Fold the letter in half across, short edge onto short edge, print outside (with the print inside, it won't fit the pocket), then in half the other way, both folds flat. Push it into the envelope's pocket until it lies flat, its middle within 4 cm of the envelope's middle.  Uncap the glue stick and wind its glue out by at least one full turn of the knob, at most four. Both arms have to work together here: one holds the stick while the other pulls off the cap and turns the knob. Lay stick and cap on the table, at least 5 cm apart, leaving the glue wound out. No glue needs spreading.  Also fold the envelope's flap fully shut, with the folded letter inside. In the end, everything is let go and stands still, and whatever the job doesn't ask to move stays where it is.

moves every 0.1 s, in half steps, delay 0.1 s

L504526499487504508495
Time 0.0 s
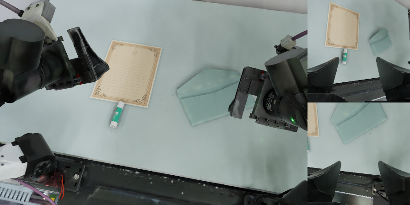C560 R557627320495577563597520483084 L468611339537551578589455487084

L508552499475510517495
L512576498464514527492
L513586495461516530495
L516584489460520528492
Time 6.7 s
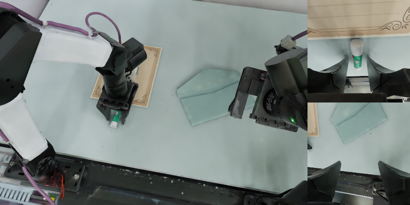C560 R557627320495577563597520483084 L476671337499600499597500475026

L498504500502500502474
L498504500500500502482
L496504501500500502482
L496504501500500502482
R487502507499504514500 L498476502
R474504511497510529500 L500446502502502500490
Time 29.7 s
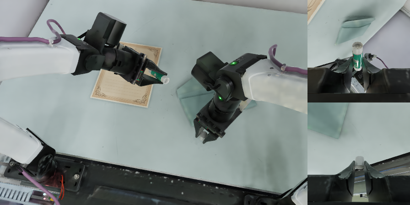C560 R536660317498600501570502428018 L509642354570567524542435563019

hold
R498514500
R498524500
R500526500
R500532498
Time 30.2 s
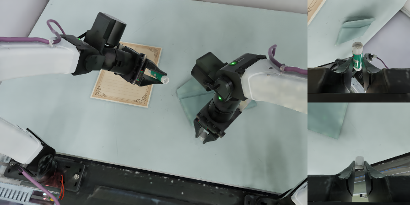C560 R536661317499600501570501428018 L509642354570568524542435563019

R500532498
R500530500
R500530500
R498528500
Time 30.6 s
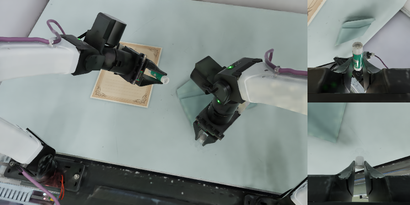C560 R536664316499600500570501428018 L509642354570568524542435563019

R498524500
R498526500
R500526500
R500524498
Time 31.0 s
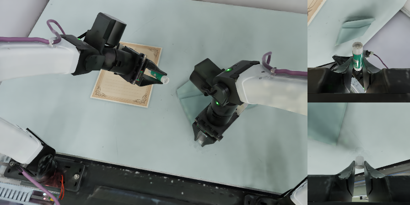C560 R536666317499600500570501428018 L509642354570568524542435563019

R500518498
R500514498
R500512498
R501512496
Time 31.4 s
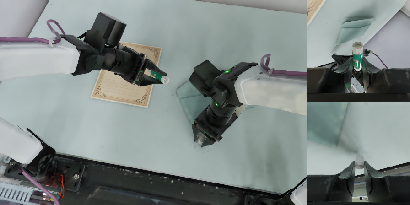C560 R536667317499600500570501428018 L509642354570568524542435563019

R502510498500502500514
R500506500
hold
R498500500500500500492
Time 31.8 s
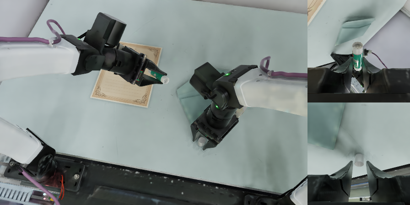C560 R536669317499600501570501428030 L509642354570568524542435563019

R500500498500500500490
R500500498500500500493
hold
hold
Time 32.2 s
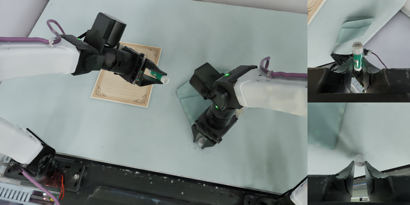C560 R536669316498600501570502428022 L509642354570568524542435563019

hold
R500498500500500500529
R500498500500502500529
R500498500500502500520
hold
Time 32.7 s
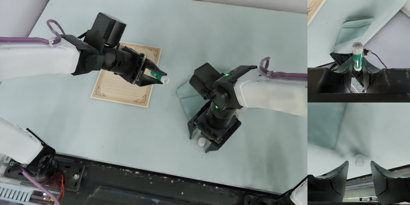C560 R536669316498600501570502428050 L509642354570568524542435563019

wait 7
R500492500
R500482500
R500462500
R498440502
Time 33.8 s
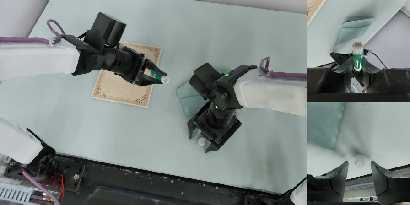C560 R537669316499600500569500428050 L509642354570568524542435563019

R494416509512504512500
R488402514521508525500
R485408517529512533500
R483420519527514538500
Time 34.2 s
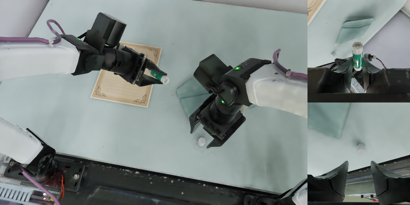C560 R535658317493599507568510427050 L509642354570568524542435563019

R480442522526516540506
R474454533528518542506
R465454543533518545508
R459446550537518548500
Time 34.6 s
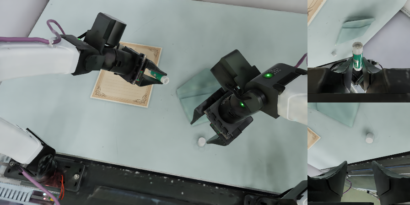C560 R534650318478595521560530426056 L509642354570568524542435563019

R456440557540518550506
R456436559540518552500
R456434561540518552506
R456430561542518551500
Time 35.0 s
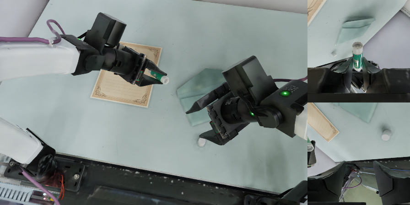C560 R530645322464586537546551427063 L509642354570568524542435563019

R455432563544518553505
R453430566546518552500
R454436568546516550500
R455436565543514547500
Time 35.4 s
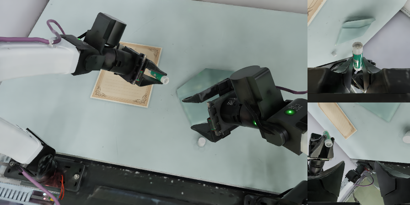C560 R525641328452569554526570433068 L509642354570568524542435563019

R458438561543512543500
R468444549535510532500
R473450542530508529500
R477452539529508525500
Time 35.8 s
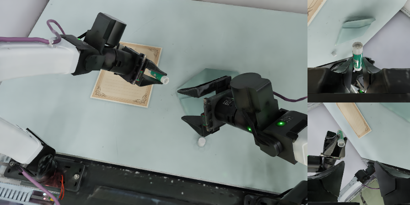C560 R522639332447557562514579440068 L509642354570568524542435563019

R476460537527508525500
R478464535527508523500
R478460535527506523500
R482456532527506523500
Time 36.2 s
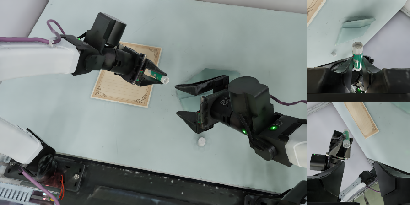C560 R519639335445549567506583444068 L509642354570568524542435563019

R485456527524504520500
R490458520521502514500
R491460516519502513500
R492464514516502509500
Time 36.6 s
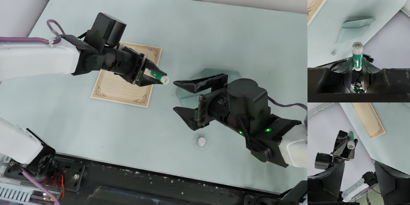C560 R518637337444543571501586449068 L509642354570568524542435563019

R494470511514502508500
R496474511511500506500
R496480509507500505500
R497488505505500503500
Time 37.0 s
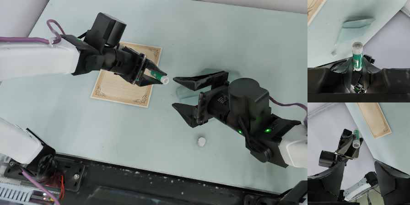C560 R517634338443538573498588453068 L509642354570568524542435563019

R499492504
R498494502
hold
hold
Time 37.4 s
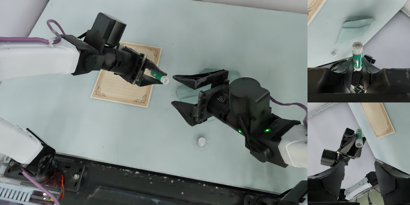C560 R517634339443536573497589454068 L509642354570568524542435563019

hold
R493500516
R485502529500500502500
R477502541
R474490544505500505500
R480476534509500506500
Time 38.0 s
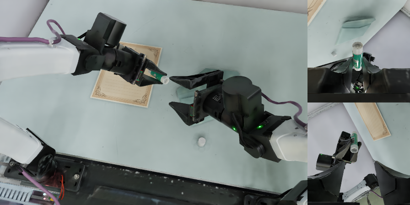C560 R515638342444540572499587451068 L509642354570568524542435563019

R483476530509500506500
R487480527509500506500
R487488527507500505500
R490486522505500505500
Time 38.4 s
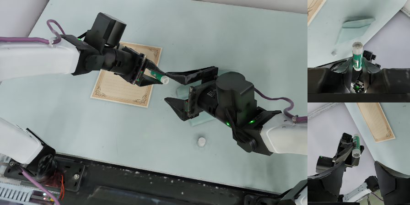C560 R513638345443539573498588452068 L509642354570568524542435563019

R492484520507500505500
R490482520507500505500
R488488523505500505500
R488490523505500503500
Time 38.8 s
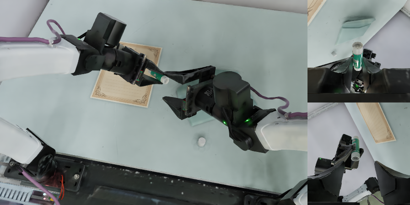C560 R512640346443538573498588452068 L509642354570568524542435563019

R492486520505500503500
R495482515505500505500
R496480513505500505500
R498480511505500505500
